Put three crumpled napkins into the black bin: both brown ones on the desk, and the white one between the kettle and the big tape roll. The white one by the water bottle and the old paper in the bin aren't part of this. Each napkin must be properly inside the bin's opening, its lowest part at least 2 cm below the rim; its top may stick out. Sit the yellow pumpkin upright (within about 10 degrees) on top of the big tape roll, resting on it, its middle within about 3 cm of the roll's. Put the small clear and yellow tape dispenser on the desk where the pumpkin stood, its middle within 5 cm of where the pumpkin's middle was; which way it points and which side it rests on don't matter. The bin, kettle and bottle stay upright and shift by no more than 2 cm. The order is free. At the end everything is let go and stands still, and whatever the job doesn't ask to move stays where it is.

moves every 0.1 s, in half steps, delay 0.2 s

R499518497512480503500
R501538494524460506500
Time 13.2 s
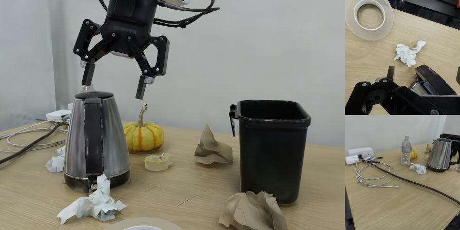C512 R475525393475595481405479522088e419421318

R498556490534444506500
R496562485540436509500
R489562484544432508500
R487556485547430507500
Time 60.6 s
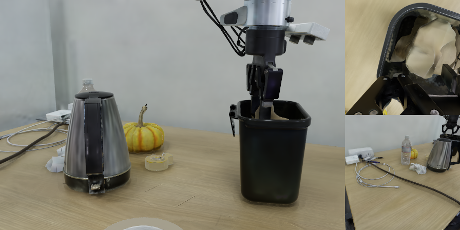C512 R545541430499600500510500400052e458447353

R502472501
R504442502
R490400513500510500500
R476370525499518502500
R443378556499526502500
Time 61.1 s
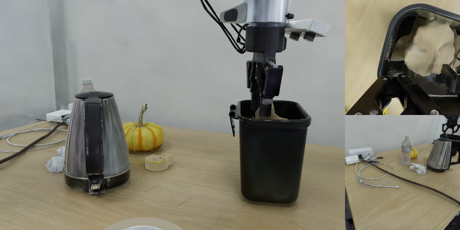C512 R545537430500600500509500400052e456445352

R412398586499532502500
R387440610498534504500
R376470620498536506500
R377496621498536506500
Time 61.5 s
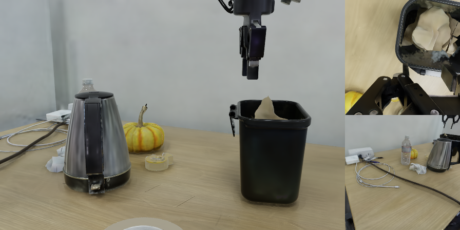C512 R536520439502600501494501400052e451442353

R384506617498538504500
R388516617498538504500
R392524619498538504500
R395534622499538502500
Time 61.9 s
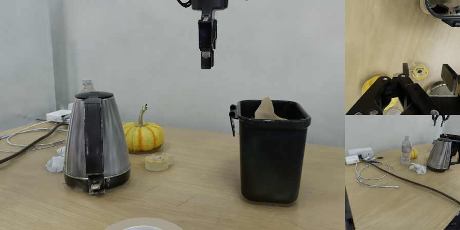C512 R515519456501600501475501403052e445442358

R397540625499538502500
R398550628499538502500
R402556630500536500500
R412570623498536499500
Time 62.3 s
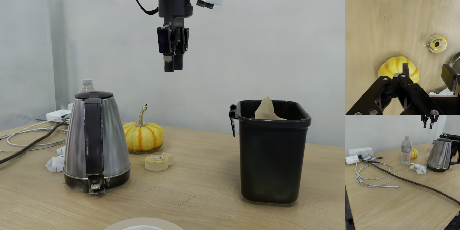C512 R497523472499600500457500410052e441446366

R421578616499534497500
R449582593501528498500
R471580572501520498500
R494556548501512498500
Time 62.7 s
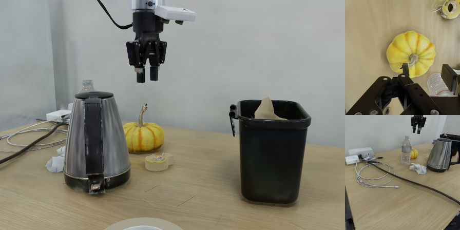C512 R481533486499600500442499418052e439452374

R508532532501508498500
R514512523
R513502521
R509502519
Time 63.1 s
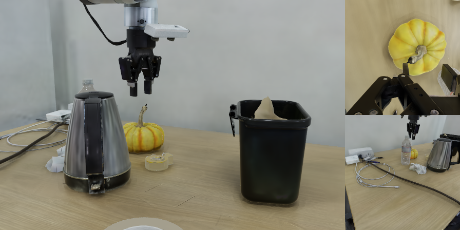C512 R480540490498600500438499422052e438457378

R507504518
R504506515
R503502512
R500498509
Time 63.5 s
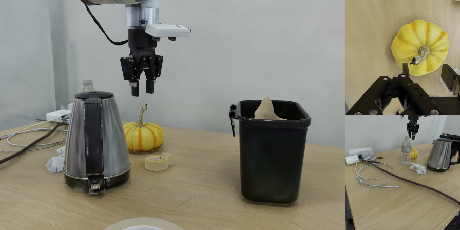C512 R481541491499600500438500422052e439459379

R498494504
R498492499
R500494496
R500496496
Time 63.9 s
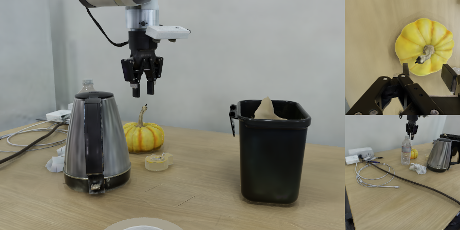C512 R481541493500600500438500422052e438461380

R500500496
R497502497
R497500497
R497500497
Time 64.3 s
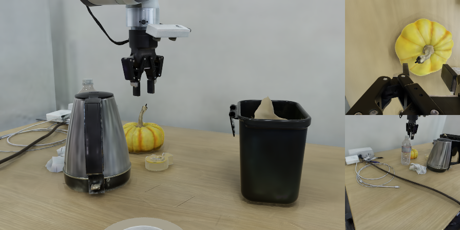C512 R481540492500600500438500422052e439461380

R497500497
R497500497
R497500497
R497500497
R497500497
R508486506500520500500
R520470513500542500500
R525450522500560500500
R528438532501570498500
R509440530501574498500
R491446526502574496500
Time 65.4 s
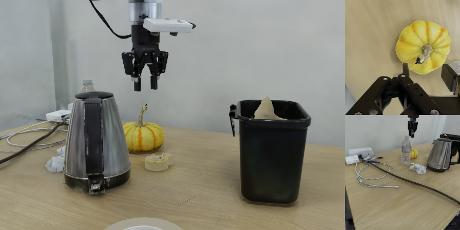C512 R483534492498600499420498440052e439462381

R473476512502574496500
R462498497500574496500
R470528485499576497500
R483546479499576497500
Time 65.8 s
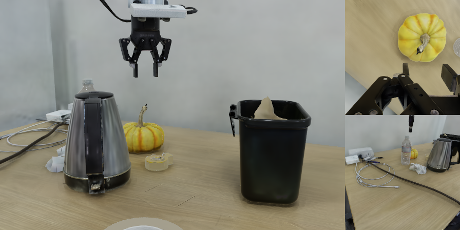C512 R481529494499600500404499474052e437463382

R499558478501576498500
R509564480501576498500
R511566485502576496500
R511566490502576496500
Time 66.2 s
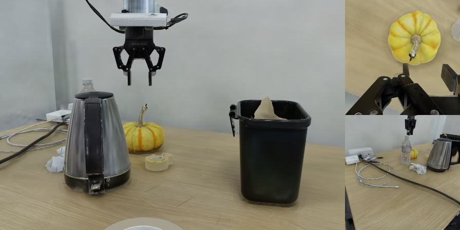C512 R479537492499600499401499512052e435460381

R504566495502566496500
R503570499502558496500
R501570503502538496500
R502570505503520497500
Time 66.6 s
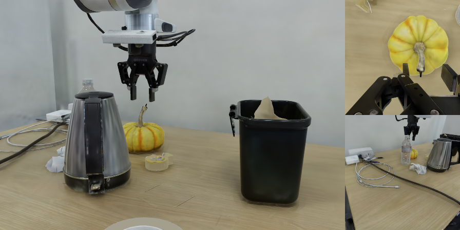C512 R480546490498600499411499546052e434461382

R503558508503508497500
R503548508503504497500
R502528510
R502516510
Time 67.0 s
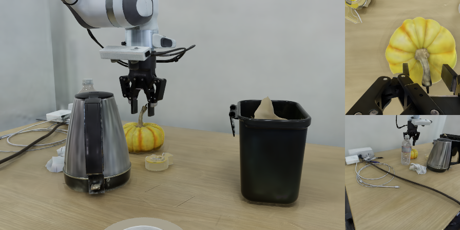C512 R480555490498600499415499553052e434462383

R502508510
R502504510
R502506510502500494460
R502506510502500496460
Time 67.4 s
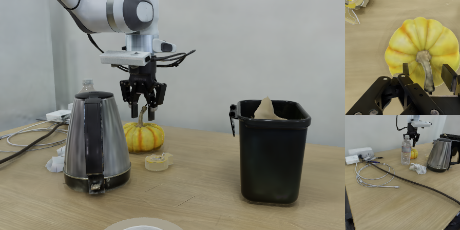C512 R480557490498600499415499553052e434463383

R501506507502500496460
R500506504501500498461
R501504503501500498470
R502502501501500498479
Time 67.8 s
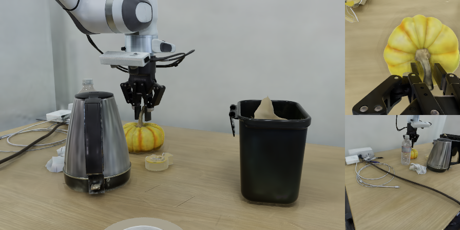C512 R480557491499600500416500554020e433463383

R502500501500500500488
R502500501500500500488
R502500501500500500488
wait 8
R504470495
R508438492
R533410455
R552382420
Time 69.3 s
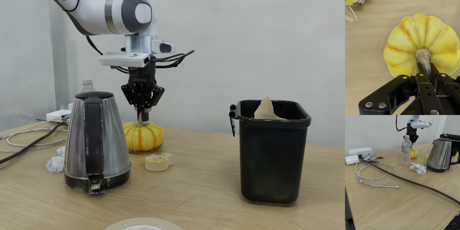C512 R480557491500600500416500554012e433462383

R566378374
R568386338497496503490
R555404313497494503490
R542418302497492503490
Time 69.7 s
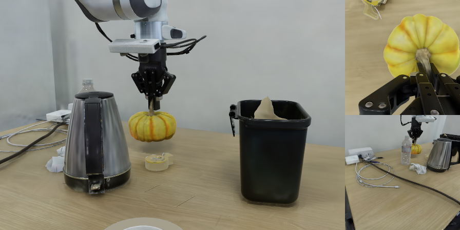C512 R492545482502600501417500556012e434454376

R524432299498492504490
R511438300499490502490
R496444298502490501490
R486446297502490501490
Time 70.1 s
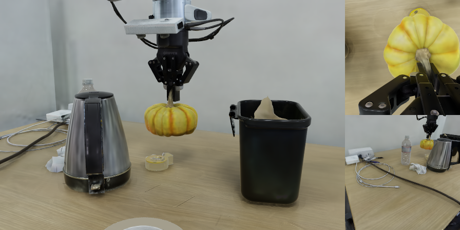C512 R503537456500600499418501557012e434440362

R471450296504490502490
R460454295504490502490
R450460299504490500490
R442464302505490498490
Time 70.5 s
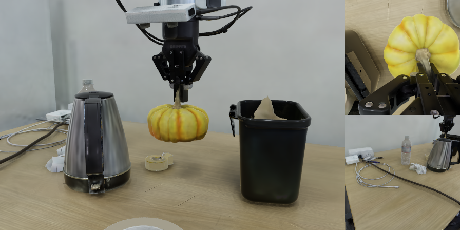C512 R505533429500600498418501557012e429429344

R434472306507490499490
R432476307507490499490
R433488309507490499490
R436496311508490497490
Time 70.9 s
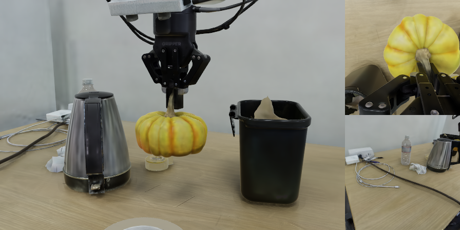C512 R500532401499600497418501557012e422422324

R446514324508490497490
R456530335509490495490
R469542375509490495490e443518396
R479548412509490495490e465514430
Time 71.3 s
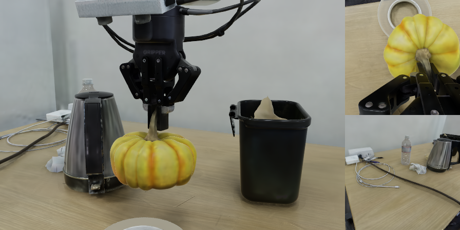C512 R494536374498600497418500557012e413421306

R485528454506490496490
R490506483506492496490
R497488497504492495490
R502480501504492495490
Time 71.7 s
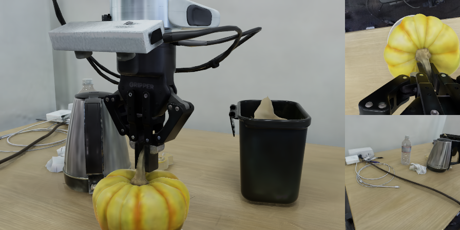C512 R491544363498600498418499557012e410422299

R502478501504492495490
R503478499504492495490
R500480500504492495490
R498484499503494497490
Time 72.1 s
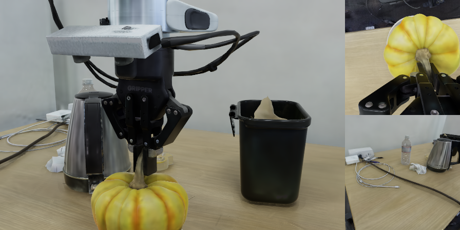C512 R492544363499600499417500555012e409422298

R495492496
R495498496
R496502494
R500502496
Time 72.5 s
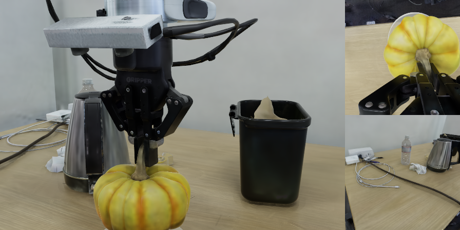C512 R491542364501600501415500553012e408423296

R502502496
hold
hold
R501512498
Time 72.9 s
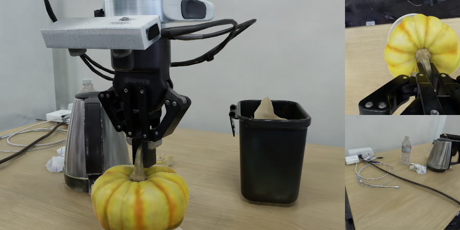C512 R491542363500600501415500553012e408423296

R503522499
R502530501
R504532502
R507532505
R508530508
R508530508
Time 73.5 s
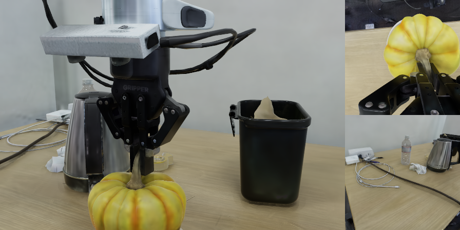C512 R490545362499600500415499553012e409423297

R507528509
R507524509
R507518509501500498536
R507512509503500499536
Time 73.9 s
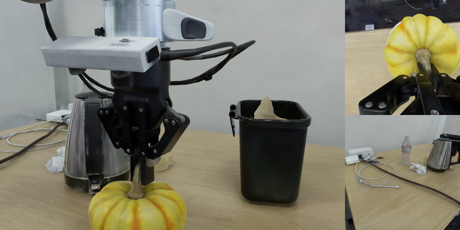C512 R491548362499600499415500553012e410422299

R507508509503500497535
R505510509503502499525
R503510508501502498517
R501510507500502500508
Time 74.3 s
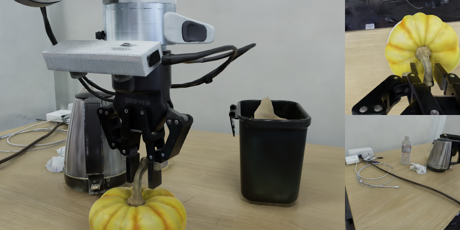C512 R491548362500600500415500553040e410422299

R499510506
R498510504
R498508504
R498504504
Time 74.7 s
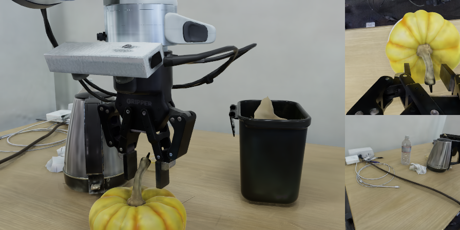C512 R492549363500600500415500553048e411422300

hold
hold
hold
hold
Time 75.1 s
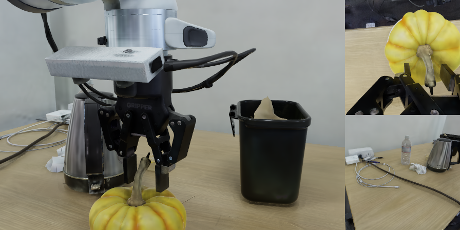C512 R492550363500600500415500553048e412422301

hold
hold
hold
R500468500
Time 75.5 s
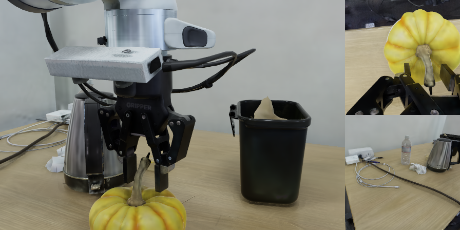C512 R491550363500600500416500554048e411422300

R500440500
R512410527
R523388553
R523408597499498502527
R520438629497498503527
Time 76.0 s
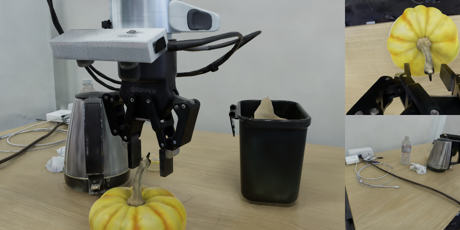C512 R494541366501600502416500554048e411422300

R507484649491500505523
R499520659484502506514
R495546661481504509506
R495556661478504510500
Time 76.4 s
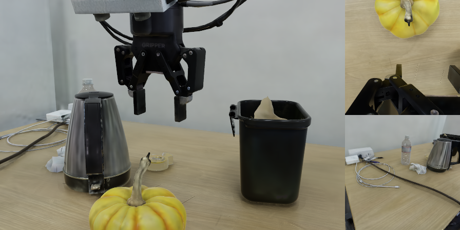C512 R495531387501600504416498554075e415422307

R498560660478504510500
R500558661479504508500
R503556663481504509500
R505556664481504509500
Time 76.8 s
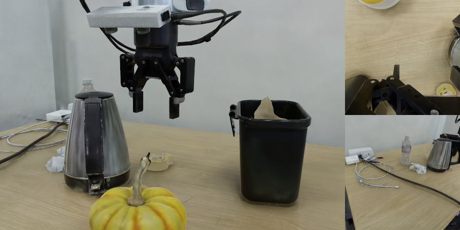C512 R492538411497600498417499556075e423423329

R510560663483504508500
R511566664483504508500
R514580652486504507500
R515592640489502506500
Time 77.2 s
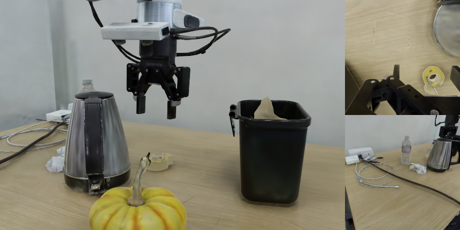C512 R492544435494600493418499558075e429431350

R515598600491502505500
R511598566492502503500
R508572532494502504500
R507544514496502505500
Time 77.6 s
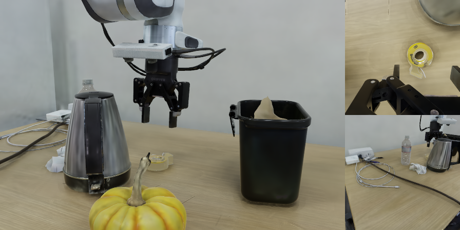C512 R492556452494599491419500558075e434442366

R506520507
R504510502
R503508497
R502512494
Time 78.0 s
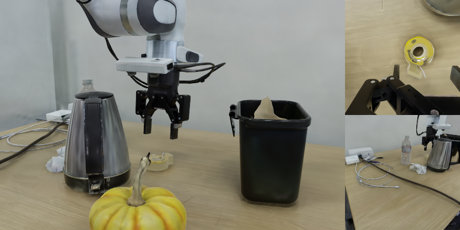C512 R493560455493599490419500558075e435447370

R501512494
R500510496
R498506499
hold
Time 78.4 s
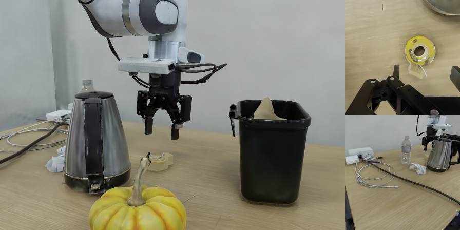C512 R493561454492599489419500559075e436447370

hold
hold
hold
hold
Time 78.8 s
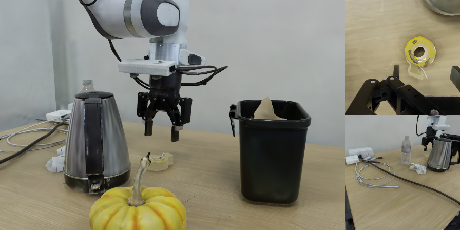C512 R493561454491599489419499559075e437448371

hold
R499524493499496497500
R496542489
R495556487499494497500
R497548488501494498500
R498544490503494497500
R499536493503494497500
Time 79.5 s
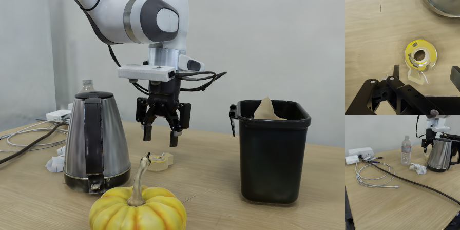C512 R492567453491599487419500559075e437449372

R501532494503494497500
R501530494503494497500
R501528494505494498500
R501526494505494498500
